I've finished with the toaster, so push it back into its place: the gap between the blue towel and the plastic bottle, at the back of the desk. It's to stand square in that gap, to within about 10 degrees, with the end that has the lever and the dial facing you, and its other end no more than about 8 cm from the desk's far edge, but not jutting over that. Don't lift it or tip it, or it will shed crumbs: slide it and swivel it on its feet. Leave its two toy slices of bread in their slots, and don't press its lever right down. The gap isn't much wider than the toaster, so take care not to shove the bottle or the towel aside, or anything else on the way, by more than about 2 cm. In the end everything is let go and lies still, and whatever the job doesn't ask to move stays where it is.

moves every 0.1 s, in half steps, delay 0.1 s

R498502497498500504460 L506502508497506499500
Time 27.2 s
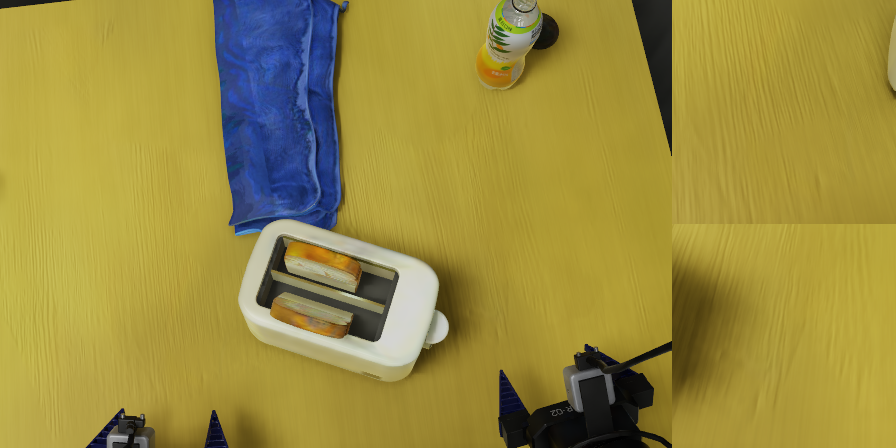C574 R556743274478560577596500527104e588676161 L447743260503559580600500497104e446678143

R498504494496498505460 L511504517496512501500
R498508489494498509469 L518502531496520501500
R497510488492496513489 L525506538493524500500
R496512486490496514500 L529508548492532498500
R496514486490496514500 L533510553492538498500
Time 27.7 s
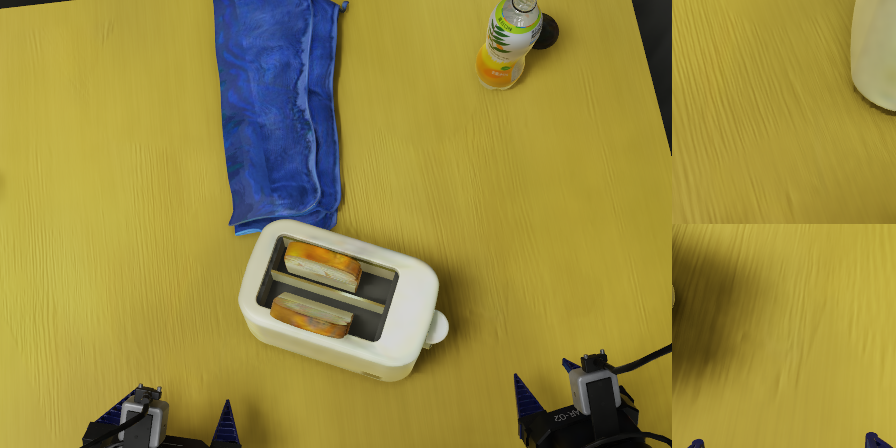C574 R555745272472562573595510529061e594674163 L452745266516564575598498481104e434683151

R494514484488496515500 L528512553494540499500
R496514483488496515500 L530514549496540498500
R496514483491494516500 L529518543501540497500
R495516482489494517500 L529520541502542496500
R495516482488496515500 L528526534505540497500e428470605
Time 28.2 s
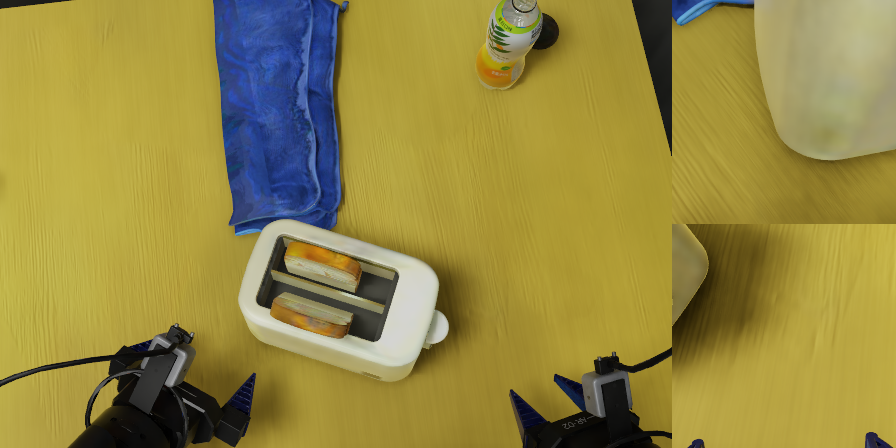C574 R553749267460564565592526530061e607669170 L461749277543565563585494448104e409685174

R493514483488496515500 L527526533508538497500
R494514484490496514500 L526528521511532498500
R496512486491496511500 L522526519513526501500
R498508489494498509500 L520524508510518501500
R498506494496498505500 L514516507509512499500
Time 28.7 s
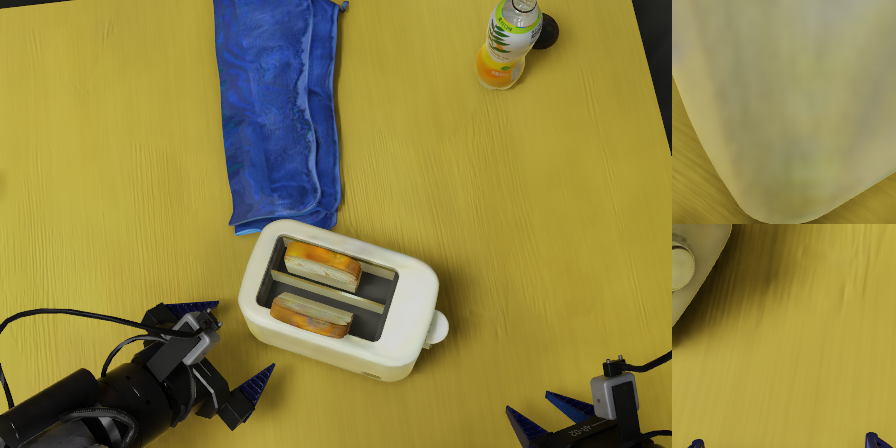C574 R552752263450564558587540530061e617665178 L468754284562558553566498425104e398680195

R499506496 L508510502503506498500
L503504501
hold
hold
hold
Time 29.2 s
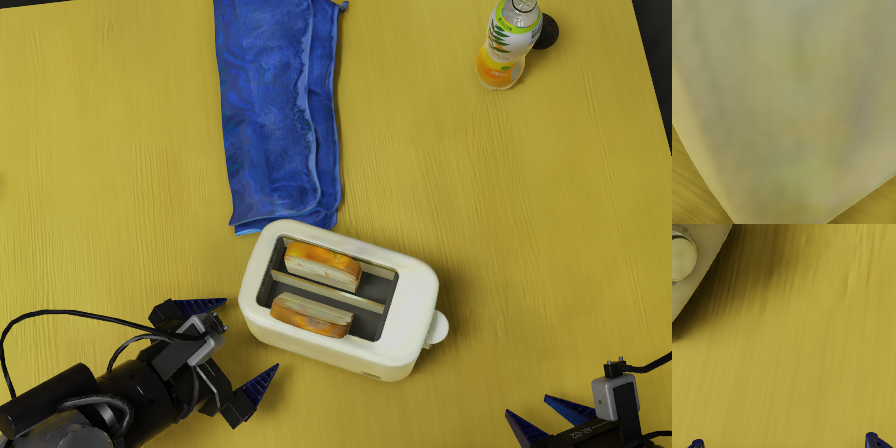C574 R552752262449564557586542530061e619664181 L469756284564556552563500422104e399681197

L509500499
L518500498
L526498495
L528498496
L530498495
L533498495
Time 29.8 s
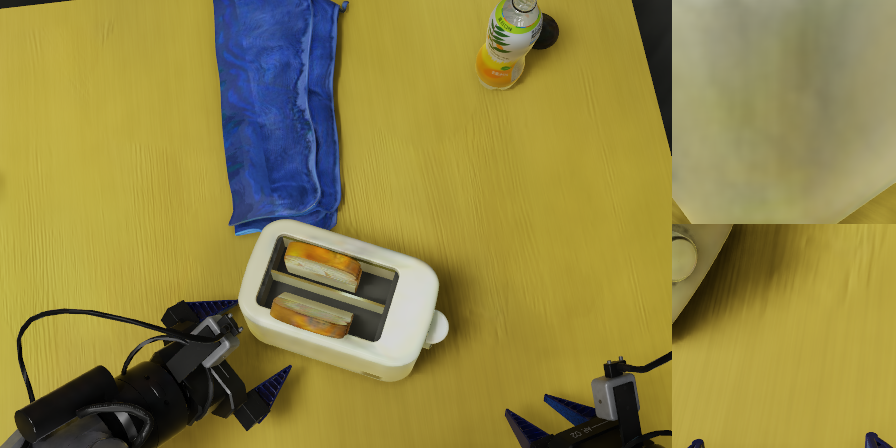C574 R552752262449564557586542530061e619664181 L474756284564557552563500422104e401683197

L539498493
L546498493
L556496490
L552494492
L552494492
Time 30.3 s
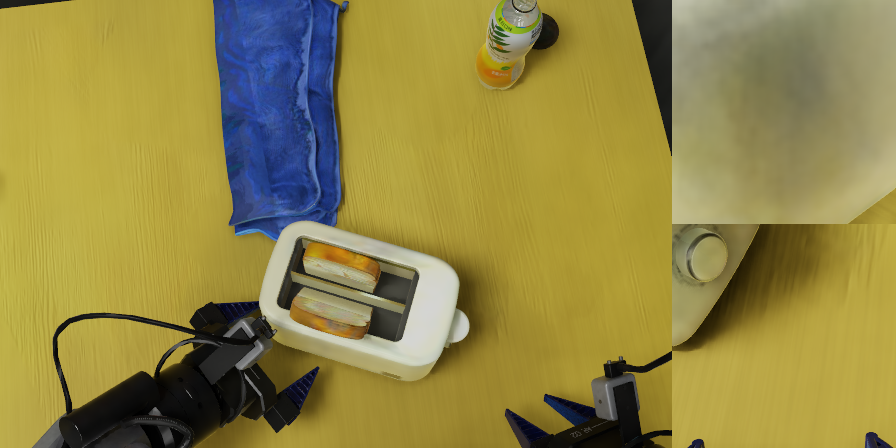C574 R552752262449564557586542530061e619664181 L483756283563557552563501422104e406689195

L553494494
L552496492
L552496492
L545496492
L539494493
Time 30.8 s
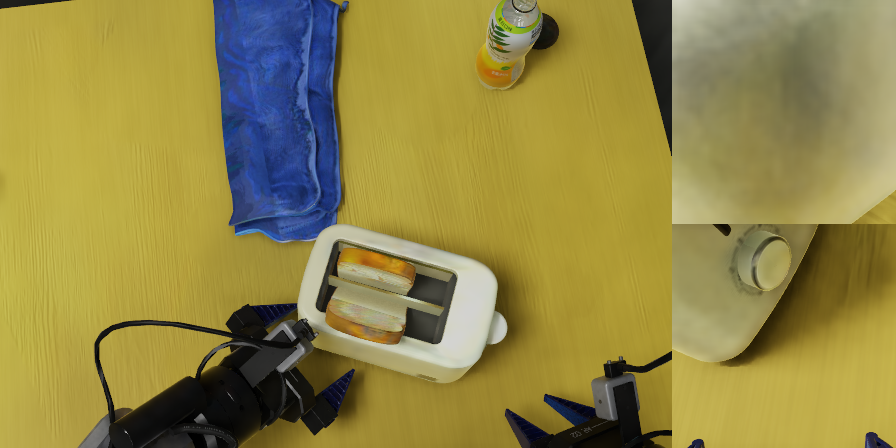C574 R552752262449564557586542530061e619664181 L493756282563557552563501422104e415695193

L529496493
L524496493
L502496489
L485496484
L473500463
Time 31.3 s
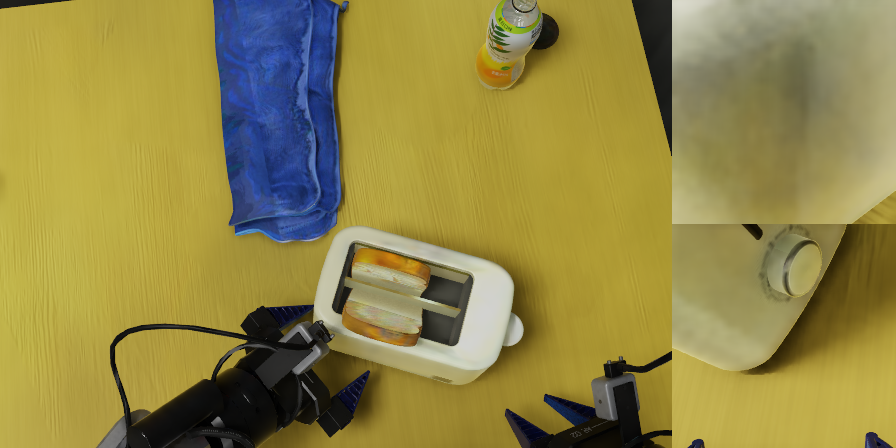C574 R552752262449564557586542530061e619664181 L497756281564556552563500422104e417697191

L469502446
L496502436
L519500435
L545498444
L557500455
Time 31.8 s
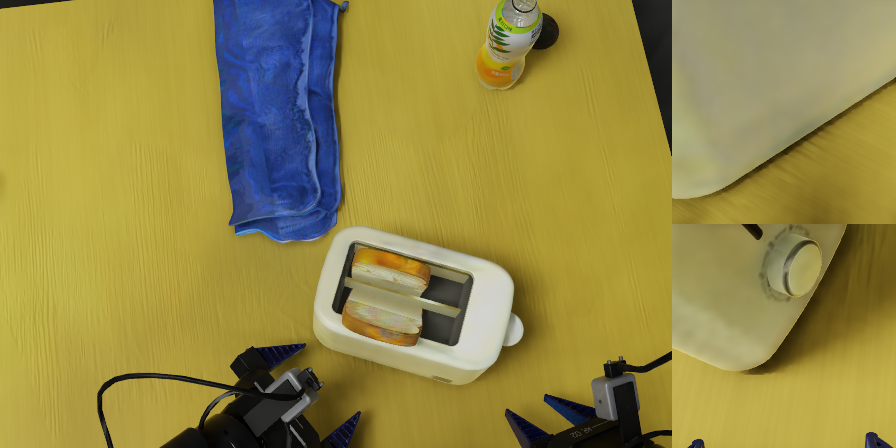C574 R552752262449564557586542530061e619664181 L495756268564557552563501422104e415693181

L554498474
L542498484
L520498494
L507500496
hold
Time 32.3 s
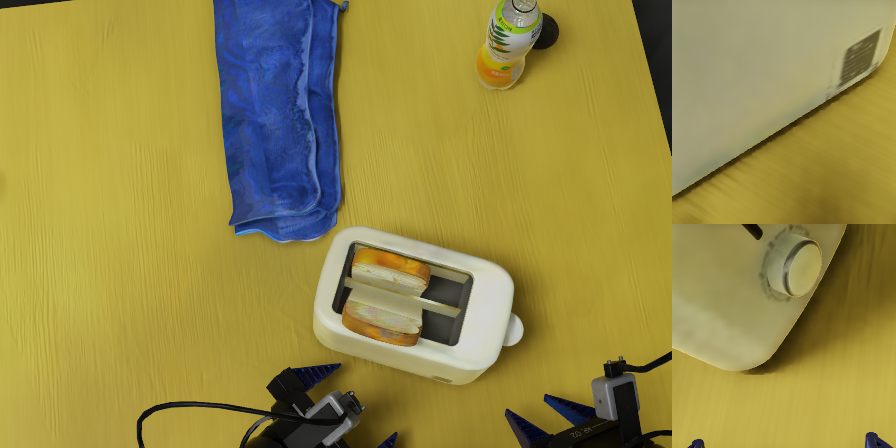C574 R552752262449564557586542530061e619664181 L505756263565556552563500422104e424697175

hold
L500500507
L502500518
L503500527
L503500529501502502500
L500500533501506502500
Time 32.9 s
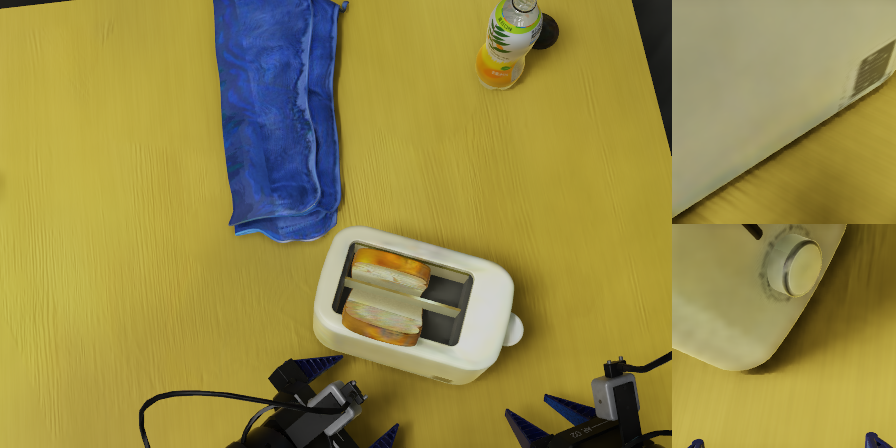C574 R552752262449564557586542530061e619664181 L506756266565557551562500422104e424698179

L501498538500510500500
L500496548503512501500
L503496551503514501500
L506496553503516501500
L509496554503516501500
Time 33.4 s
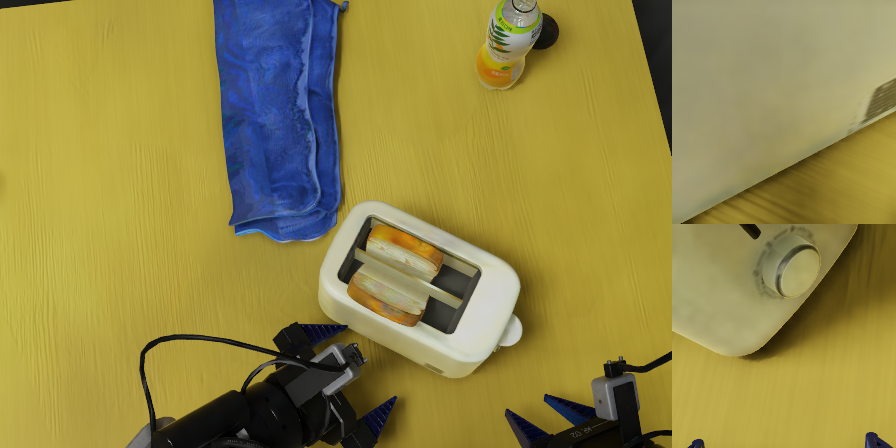C574 R552752262449564557586542530061e619664181 L507756277570557543553499415103e420699196

L513498552503514501500
L516498549503514501500
L522496548501516502500
L525496548500516500500
L531494547502514499500
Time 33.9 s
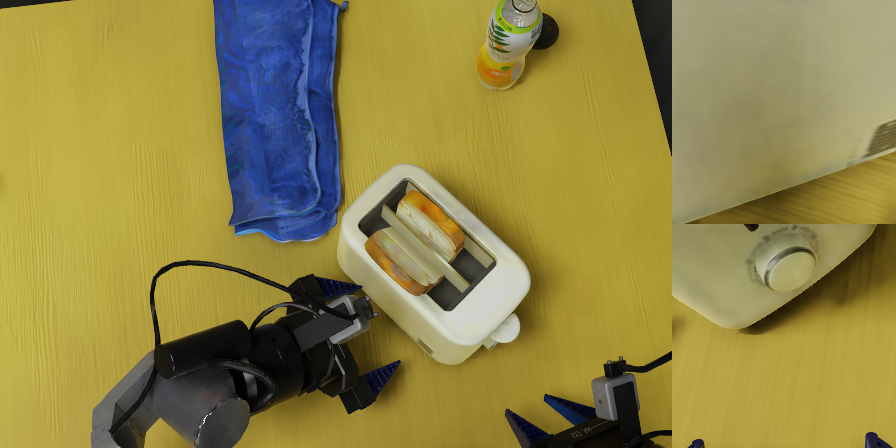C574 R552752262449564557586542530061e619664181 L510756287575557534542499409103e419697213

L530498542502514499500
L537496538502516499500
L537496538500516500500
L537494531502514499500
L533496524502512499500
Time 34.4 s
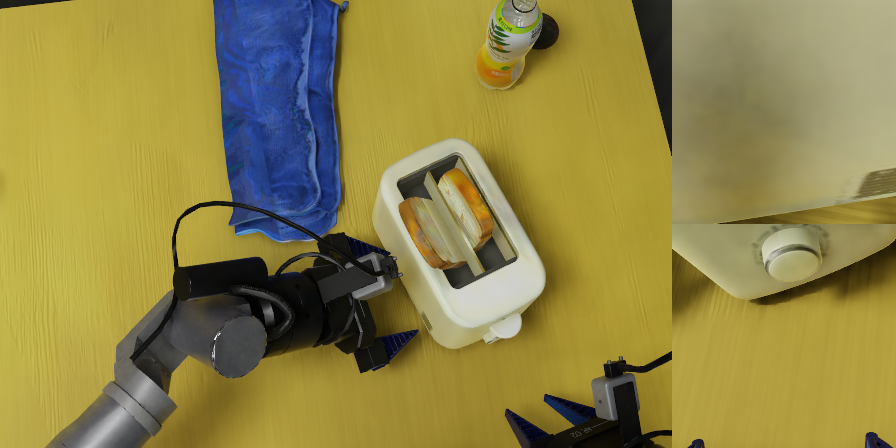C574 R552752262449564557586542530061e619664181 L518756298579557523528500404103e427695229

L527498516500508500500e520488537
L523496513500506500500e514486532
L513496506
L508496502
L506496498
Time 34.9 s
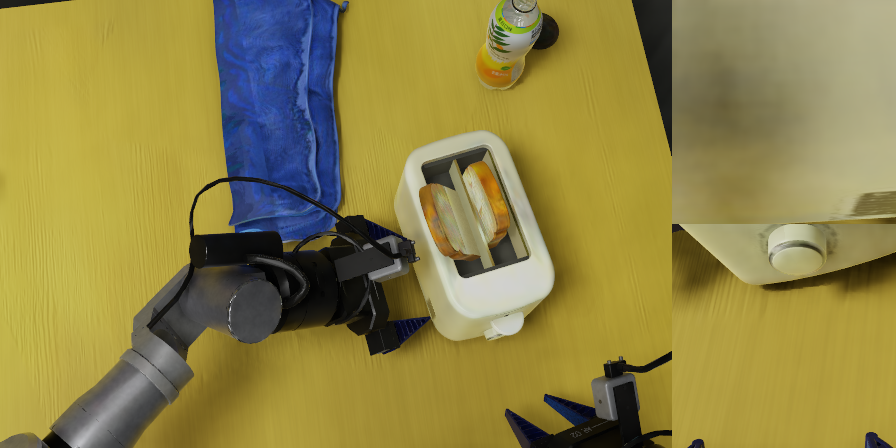C574 R552752262449564557586542530061e619664181 L521756300579557520524500403103e430693235

L506496498
L506496498
L506496498
L506496498
L506496498
R497500509 L491494494
R493500519 L473490489
R488498532501504502500 L443486480500494500500
R486498540 L424480471500486500500
R485498546500504500500 L412474455500480500500
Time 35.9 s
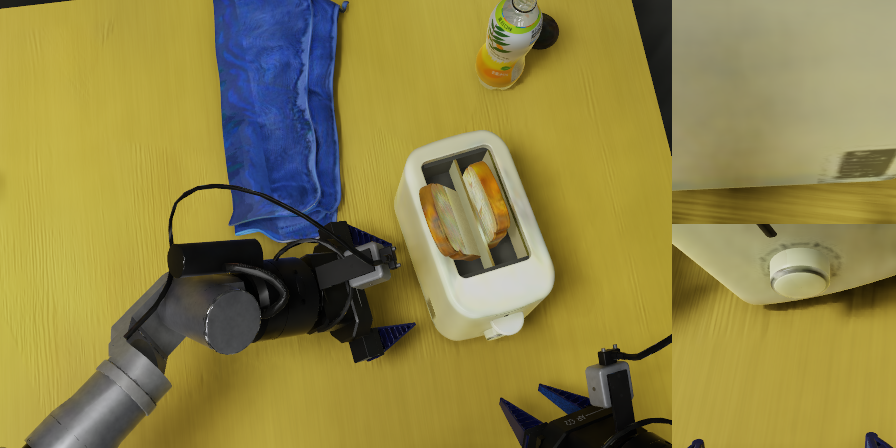C574 R550752266449564557586543529061e617668182 L514754297579557522527500404103e423692230

R486500548500504500500 L406470445502476499500
R486498540502504499500 L405470436502474499500
R489500534502504499500 L407472432500472500500
R490498525 L420476438500474500500
R494498521 L432480444500478500500
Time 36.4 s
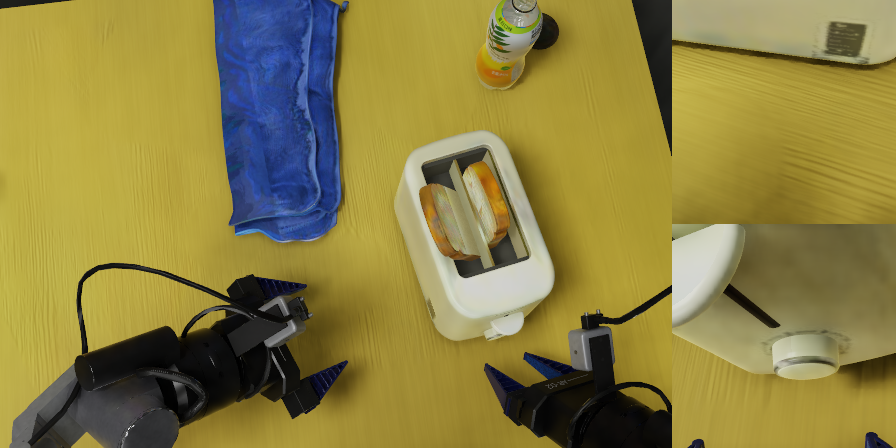C574 R546752276451564559587543526061e613677184 L491747284572557540548500413103e403685207

R498500511 L448486458500482500500
R501500504 L460490469500486500500
L478494486500494500500
L491498497
hold
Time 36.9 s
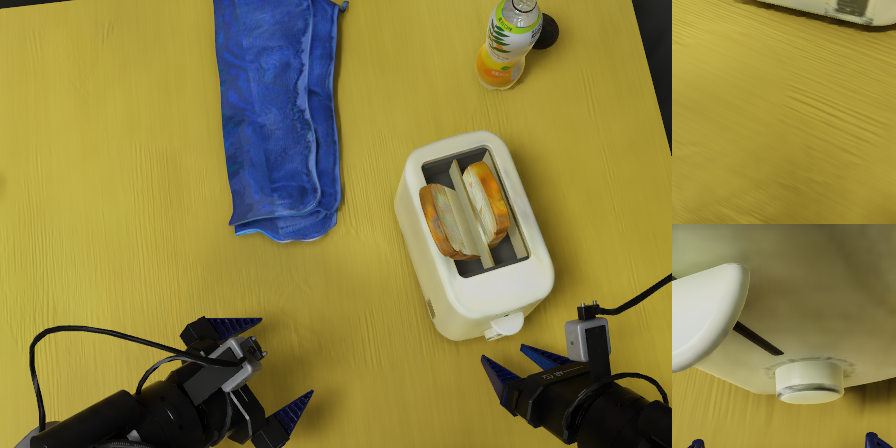C574 R546752278451564559587543526061e612679186 L481745275567557548558499419103e398679192

hold
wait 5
R496500512
R491500530
R488498539
R488498537
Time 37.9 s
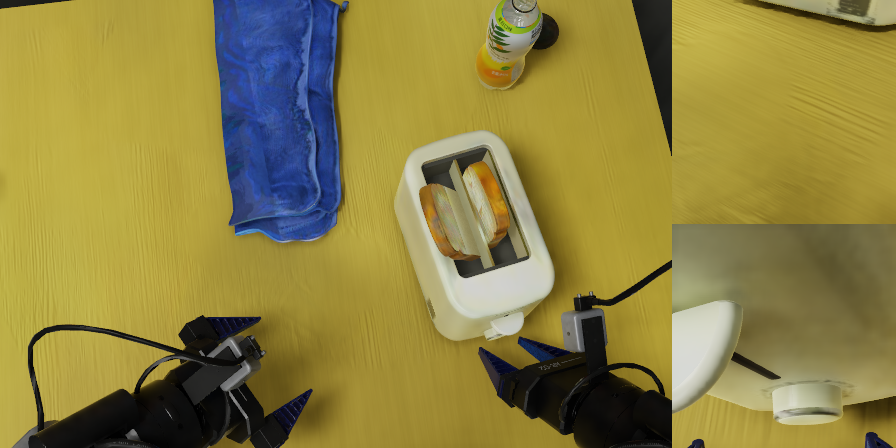C574 R545752282451564559587542526061e611682188 L481744276567557548558500419103e398679193

R490498528
R492498524
R490496528503502501500
R488492532
R486490533503504501500
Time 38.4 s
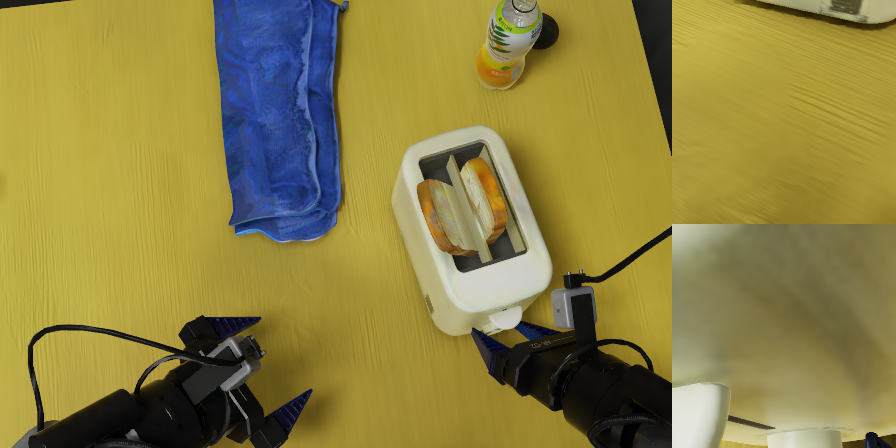C574 R543754286452565559587542524061e609686192 L481744276567557548558500419103e398679193

R484492534
R483490540504504502500
R484490544504506502500
R484490544503506501500
R484490544
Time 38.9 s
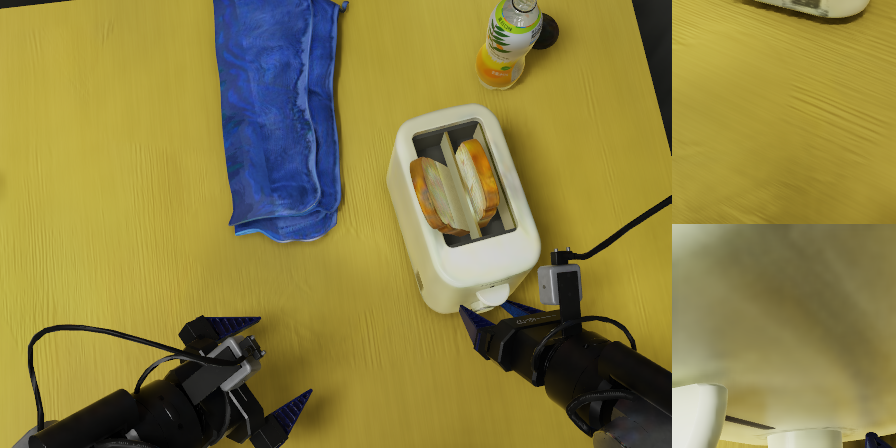C574 R540754294454566560588542521061e604692197 L481744276567557548558500419103e398679193

R486490548506504501500
R486490548504504502500
R485492546503504501500
R486490548503504501500
R486490548504504502500
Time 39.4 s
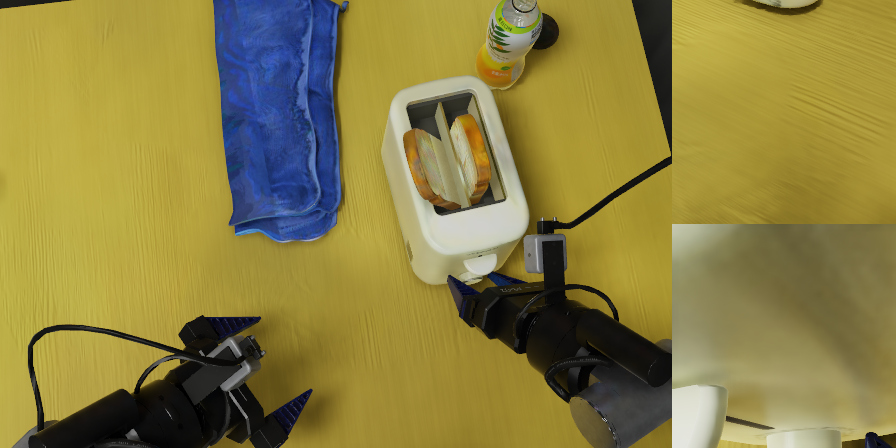C574 R537754303457566562589542517061e598697204 L481744276567557548558500419103e398679193

R488490547506504501500
R488492544504504499500
R488492544
R489492545503504501500
R489490545
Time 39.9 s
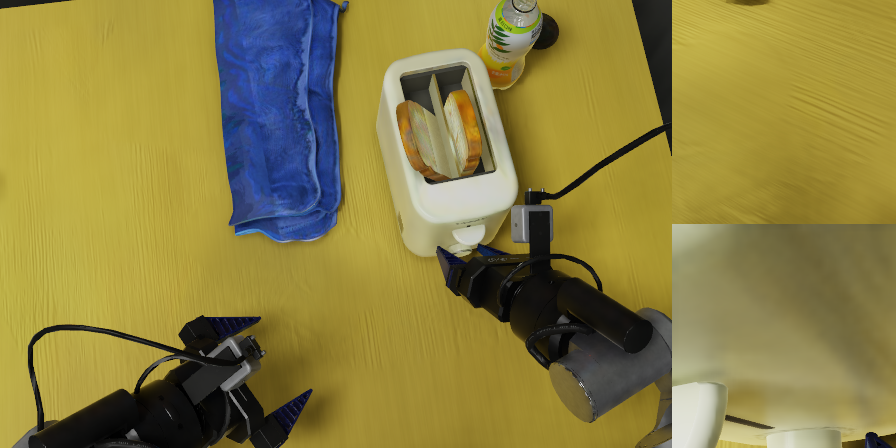C574 R534754313459565564590542514061e593700212 L481744276567557548558500419103e398679193

R489490545
R492490546503504501500
R490490547
R490490547
R493490548
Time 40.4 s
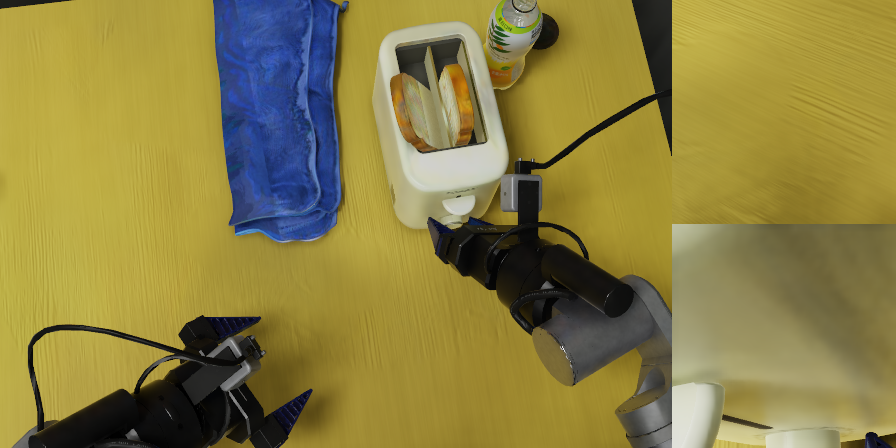C574 R532754322460565564590542512061e589702220 L481744276567557548558500419103e398679193

R492490549503504501500
R492490549
R492490549
R493490548
R493488548
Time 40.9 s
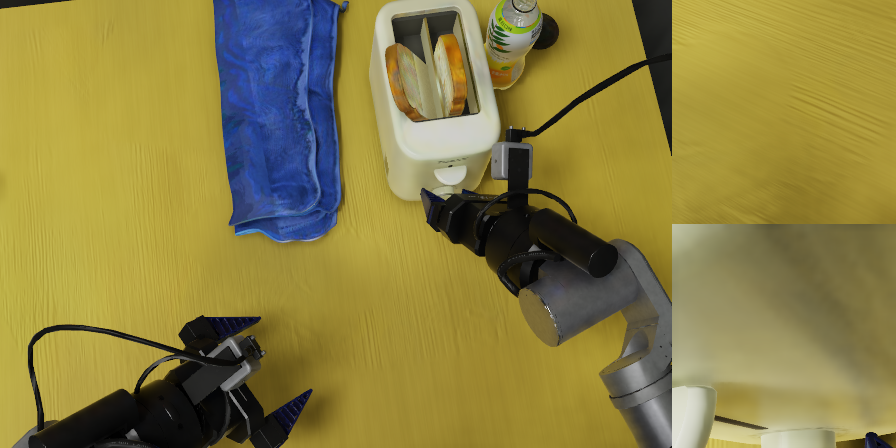C574 R530754331462566565590542511061e586702228 L481744276567557548558500419103e398679193

R492488546504502502500
R493488548
R493490548
R493488548
R492488546504502499500
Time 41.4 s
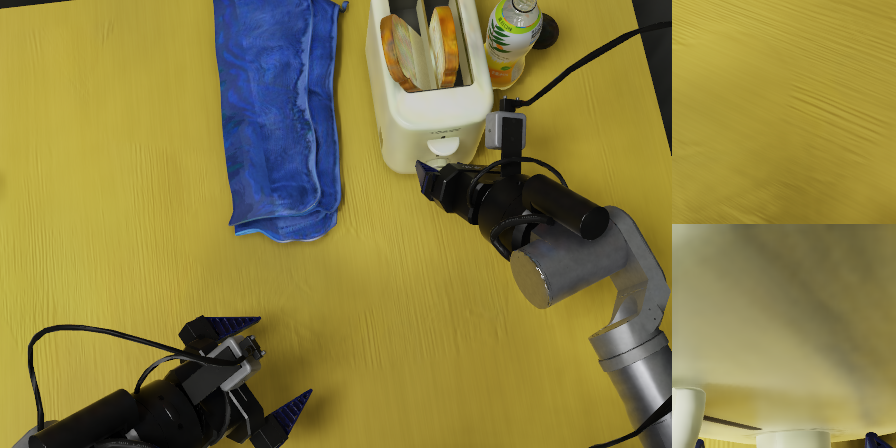C574 R529754340462566565590542510061e583700236 L481744276567557548558500419103e398679193

R493488548
R495488547
R495488544
R495488537
R497490524
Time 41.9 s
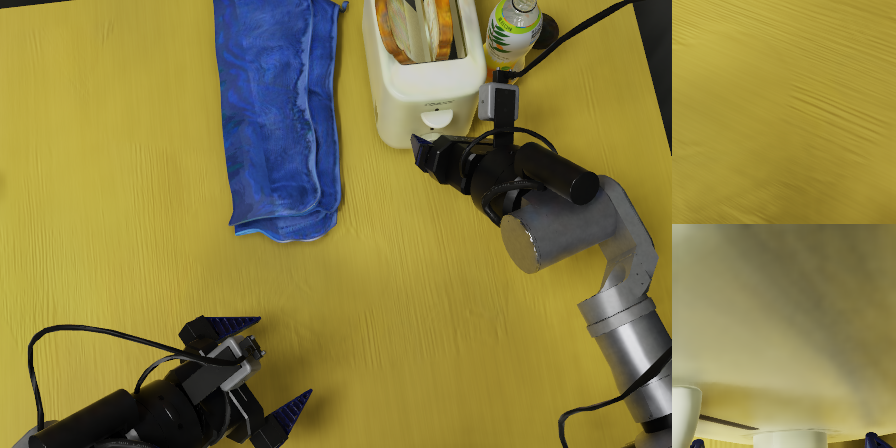C574 R528754349463566566590542510061e579698244 L481744276567557548558500419103e398679193

R498490518
R498490518e506490516
R497488521e507488517
R497488521
R498488518
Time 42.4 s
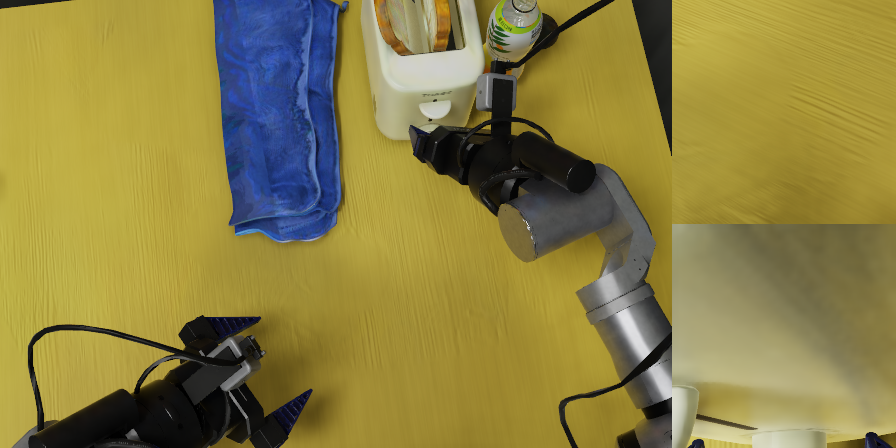C574 R527754352463566566590542509061e579696247 L481744276567557548558500419103e398679193

R498488518
R497488521
R498488518
R498488511
R498488508
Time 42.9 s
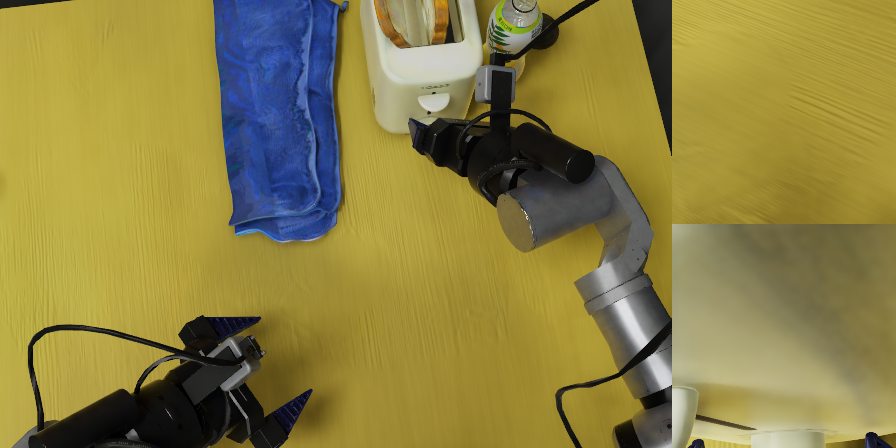C574 R527754354463565566590542509061e579695249 L481744276567557548558500419103e398679193

R498488508
R497488509
R500500500500500500500
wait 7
R501496487
R504496473
R507486445
R509474427
R510460424
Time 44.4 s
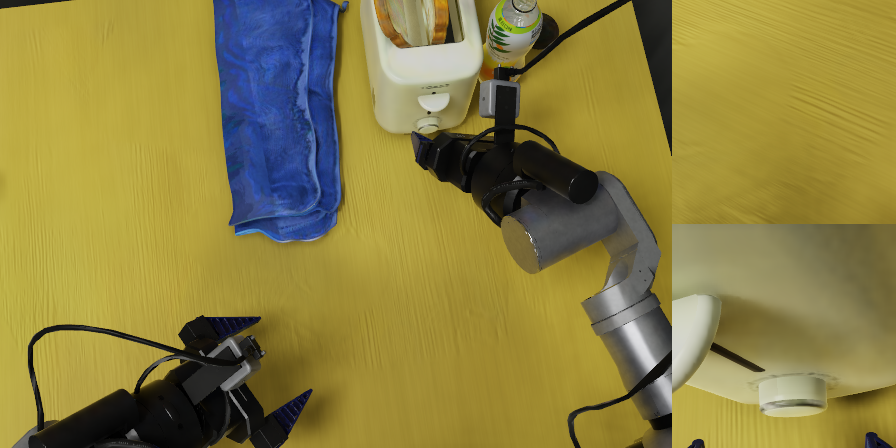C574 R528751346463565566590542509061e582698243 L481744276567557548558500419103e398679193

R509456427
R507462442
R505470456
R505486478
R503496493
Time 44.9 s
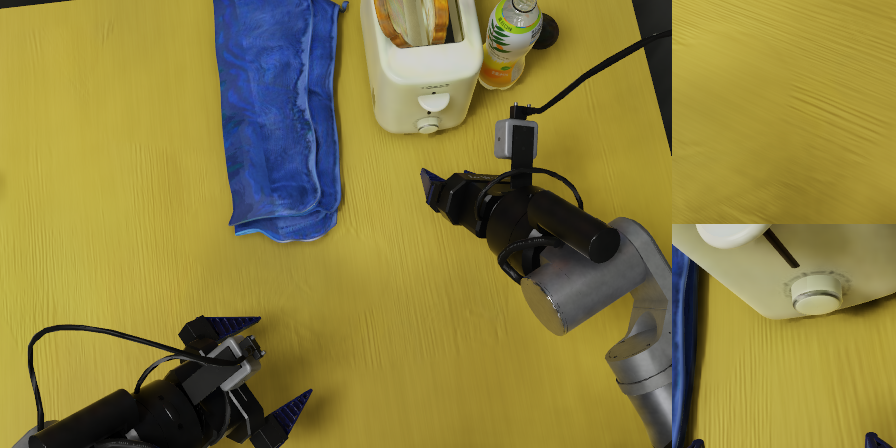C574 R529743332463565566590542510061e588700231 L481744276567557548558500419103e398679193

R504502499
R503502498
hold
hold
hold
